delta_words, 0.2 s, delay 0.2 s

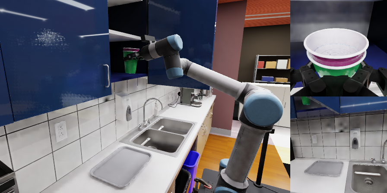R -83 -1 951, -79 26 56, 58 0 81, 78. Camera 746, 0 22 98, 100 0 0

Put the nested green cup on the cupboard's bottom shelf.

R left 74 down 1 away 54 tipaway 0 close 1
